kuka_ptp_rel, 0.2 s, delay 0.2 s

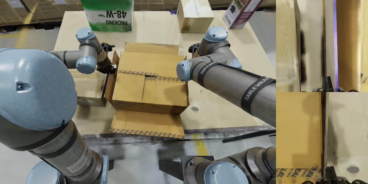R joints -74 -99 -120 -51 90 21, 492 -301 225, 0 0 -100, -8 -100 0, 4. L joints -85 -110 -114 -48 78 9, 531 160 183, -1 -21 -98, -8 -97 21, 4. Camera 64 -4 900, 44 0 -90, 1 -100 1

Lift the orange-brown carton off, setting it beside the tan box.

R: PTP_REL {A1 0.00, A2 -0.46, A3 -0.28, A4 0.75, A5 0.00, A6 0.00}
R: GRIP(0.0)
L: PTP_REL {A1 -0.01, A2 -0.56, A3 -0.08, A4 0.65, A5 0.00, A6 -0.01}
L: GRIP(0.0)
